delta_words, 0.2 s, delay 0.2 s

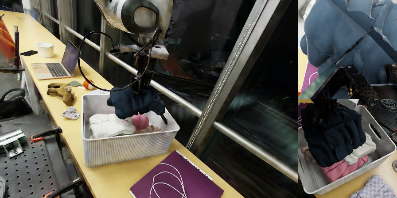R 24 286 521, 0 100 -4, 41 4 91, 41. Camera 548, 11 49 86, 98 -21 0

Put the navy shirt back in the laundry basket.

R right 4 down 62 away 1 tipaway 2 close 39
